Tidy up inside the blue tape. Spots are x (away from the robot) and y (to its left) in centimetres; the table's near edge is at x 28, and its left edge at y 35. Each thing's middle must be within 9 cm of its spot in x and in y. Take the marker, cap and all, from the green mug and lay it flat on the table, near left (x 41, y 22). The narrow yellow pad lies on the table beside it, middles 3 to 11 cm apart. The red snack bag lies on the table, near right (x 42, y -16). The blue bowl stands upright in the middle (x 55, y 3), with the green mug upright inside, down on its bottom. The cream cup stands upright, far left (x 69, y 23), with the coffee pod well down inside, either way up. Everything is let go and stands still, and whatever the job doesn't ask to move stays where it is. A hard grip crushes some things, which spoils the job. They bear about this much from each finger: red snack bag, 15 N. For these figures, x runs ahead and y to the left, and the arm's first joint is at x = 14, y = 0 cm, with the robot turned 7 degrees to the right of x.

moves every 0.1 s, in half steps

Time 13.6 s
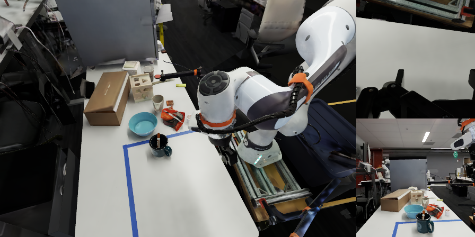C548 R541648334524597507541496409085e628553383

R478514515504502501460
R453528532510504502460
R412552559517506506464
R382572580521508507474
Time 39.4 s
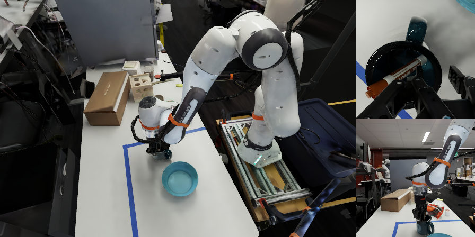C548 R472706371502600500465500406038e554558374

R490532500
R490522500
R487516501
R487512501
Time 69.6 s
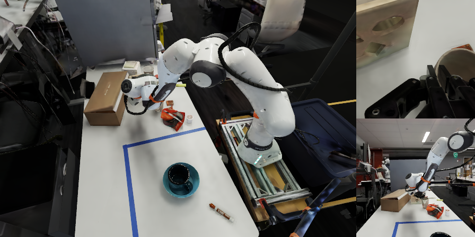C548 R458705476524576561597487478009e529586393

R503498497500500500491
R503498497
R503498497
R503498497
R503498497
R503498497
R503498497
R503498497
R503498497
R503498497
R503498497
R503498497
R503498497
R503498497
R502498499
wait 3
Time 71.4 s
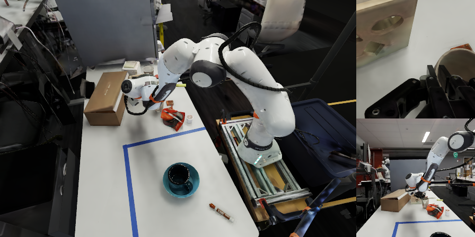C548 R458705475524576561597487478009e530586393

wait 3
R499480498
R499462496
R497452477498504500491
R498448458499506498491
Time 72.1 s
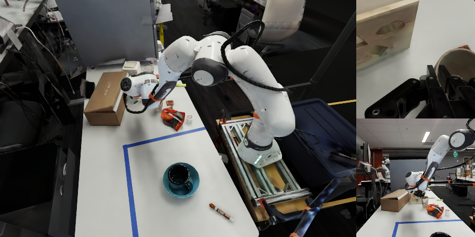C548 R457700474523576561597489478009e531583392

R502456443499508496491
R502468433499510496491
R504480435497510497491
R506486442497510497491
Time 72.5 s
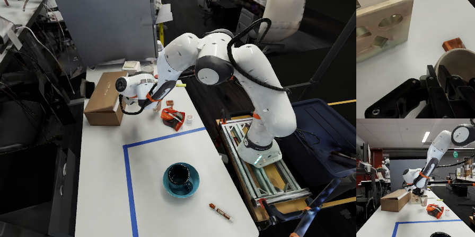C548 R455695465524576561596489476009e532580388

R507488446497512497491
R507488448499512498491
R505488446499512498491
R502488441499512498491
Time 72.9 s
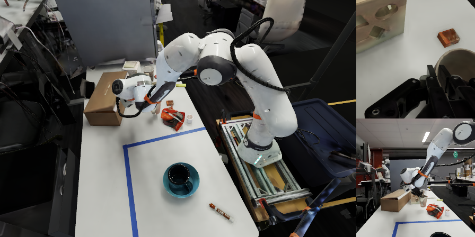C548 R455694458526576560596489473009e533579385

R501486414499516498491
R498482390499520498491
R493480358499522498491
R490476337499524498491
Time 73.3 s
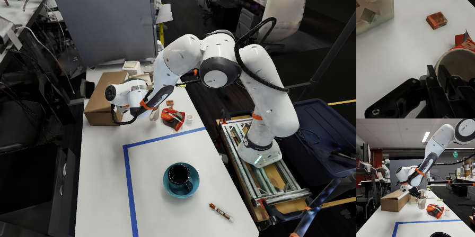C548 R455692441531576557593489466009e533577380

R491480327499526498491
R493484325499526498491
R499492329499526496491
R504498332499526496491
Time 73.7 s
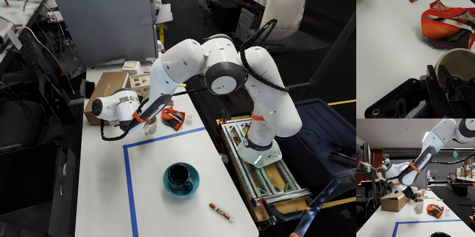C548 R455689413537576553589488456009e533577371

R510506334499526498491
R512514334500524498491
R516518333501526496491
R517520331501526496491
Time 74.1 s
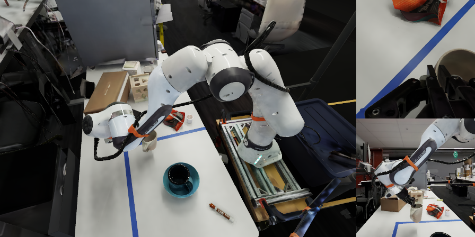C548 R458689387541577549584489447009e534578364

R515518331499526496491
R513516330499528496491
R515514331499528496491
R513512328499530496491
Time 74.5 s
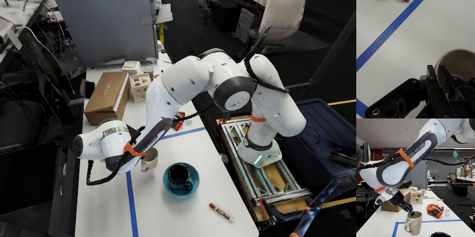C548 R462690361547577544577489437009e533581356

R516514333501528494491
R517516337501528494491
R522522341499526494491
R526526342499526496491
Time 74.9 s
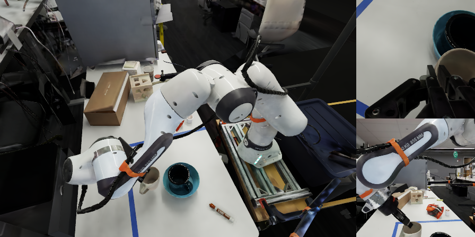C548 R467690336552577538569489428009e532586349

R535530340499526496491
R544532338499526494491
R549536341499524494491
R550540347499524494491
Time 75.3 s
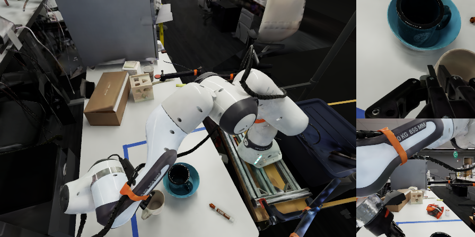C548 R475694312555577532561489421009e532591342

R541542376499520494491
R532544401499516494491
R518544436499512494491
R506546458499510494491
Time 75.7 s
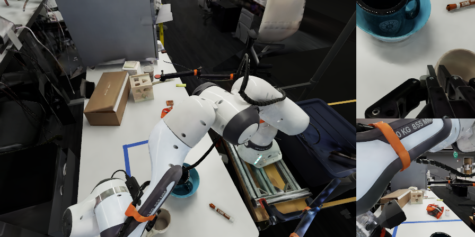C548 R481699298557577529556490418009e532595337

R498544475497508495491
R494540482497508495491
R494532484497506495491
R492524484497506497491
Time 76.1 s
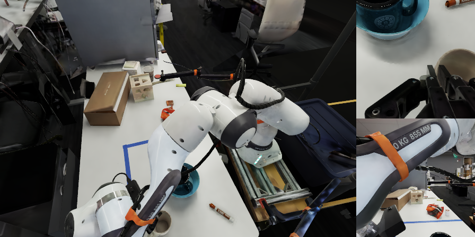C548 R481702297558576529555490417009e531598336

R491518485497506497491
R493516486497506497491
R493514486497506497523
R495516486497506497523
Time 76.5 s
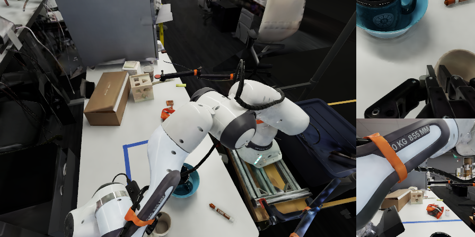C548 R481703296558576528554489417014e531599336

R494514490497504497522
R495510495499502498512
R496506499
hold
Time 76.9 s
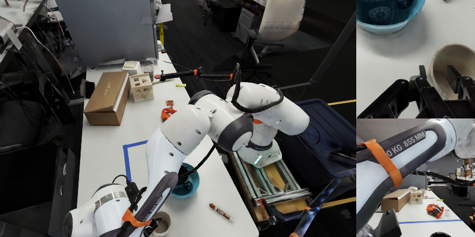C548 R480705295559576526553488416031e530601336

R501496502
R501494502
R501494502
R501496502
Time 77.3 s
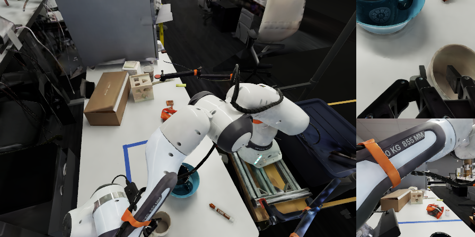C548 R480704295560576526553487416031e530602336

hold
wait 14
R491486496
R480470491
R468458488
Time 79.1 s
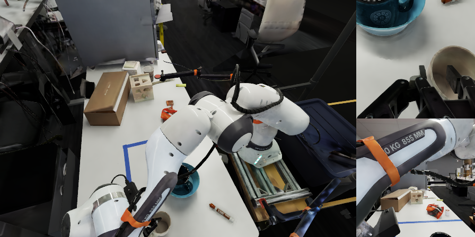C548 R480702295560575527553488416031e530602336

R459452484
R459462507500504502500
R462476528500506502500
R472488573501512502536
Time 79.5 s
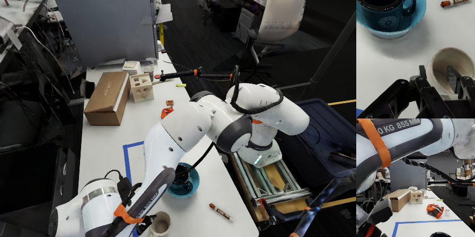C548 R475695297559576527552489415033e529601337

R479490612501518502536
R492490650497524505532
R505490672494526509523
R526494681488528514514
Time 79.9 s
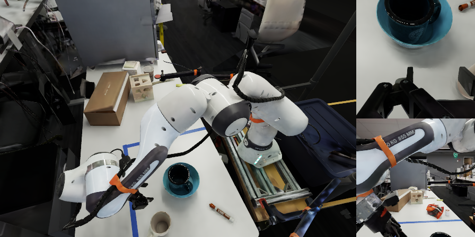C548 R471695319560577520542491410065e530592347

R544498682486528517505
R560506677485528521500
R569510671482528524500
R575514666483526527500
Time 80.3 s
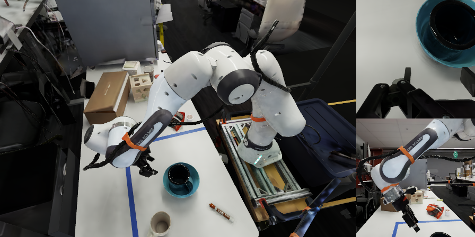C548 R475696349555583506529487405068e537575361

R574514662483524529500
R575514658486520532500
R572514653488518534500
R573512650489514536500
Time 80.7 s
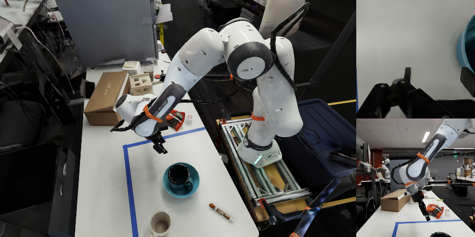C548 R486700376544590494519484403068e548563372

R573508648493512537500
R573506648497510538500
R573502648499510539500
R573498648503510538500
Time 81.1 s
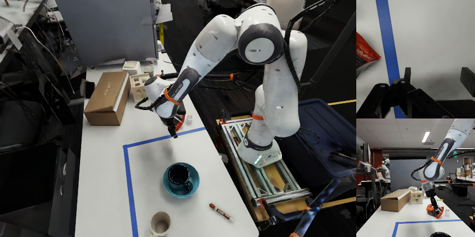C548 R498703402528595490514486402068e559556380

R573496648507510537500
R573492648512510536500
R571490649514510534500
R561488636515508530500
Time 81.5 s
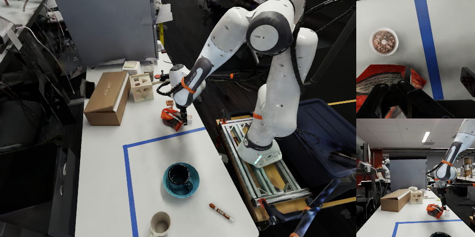C548 R512704425512599492506491401068e569552386

R552486624516506527500
R534486597516502520500
R517486574512500517500
R499488545509498513500
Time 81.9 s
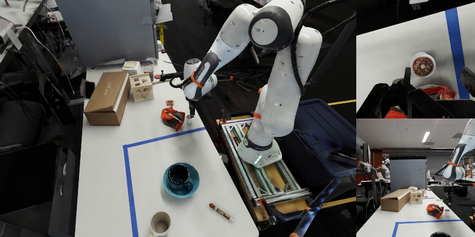C548 R522704439504600497502497400068e573551389

R485488527508496510500
R477488517506496508500
R476488513504496507500
R476488513505496505500
